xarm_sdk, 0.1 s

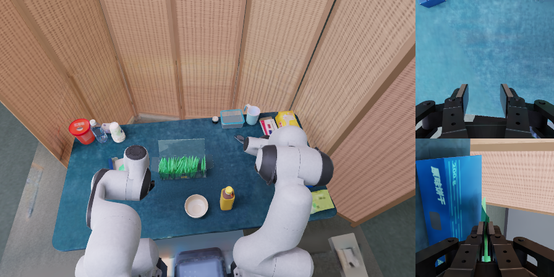R 510 -530 106, -2 -91 -42, 8 -42 90, 3. L 298 258 203, -2 18 -98, 10 -98 -18, 36. Camera -126 -22 1228, 57 -2 -82, -2 -100 2
right.set_servo_cartesian([510.1, -530.4, 106.1, 115.0, 4.3, 0.9])
right.set_gripper_position(32)
left.set_servo_cartesian([298.1, 257.5, 203.2, -169.4, 0.0, 6.1])
left.set_gripper_position(361)

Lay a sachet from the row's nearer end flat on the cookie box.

right.set_servo_cartesian([520.0, -538.5, 96.5, 113.0, 2.7, 0.9])
right.set_gripper_position(4)
left.set_servo_cartesian([298.0, 257.5, 203.2, -169.4, 0.0, 6.1])
left.set_gripper_position(359)
